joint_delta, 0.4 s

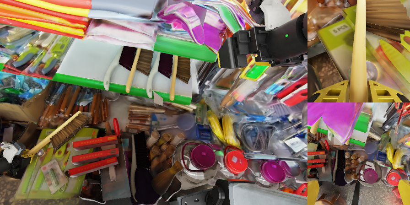R joints -13 76 98 -84 -7 -10, 270 -275 311, 48 1 -88, -2 -100 -3, 93. L joints 48 182 109 -29 52 102, 352 428 -276, 51 -62 -60, -75 -66 3, 18. Camera 49 16 537, 51 -23 -83, -22 -97 13

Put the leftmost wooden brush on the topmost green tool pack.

L490502511512497498482
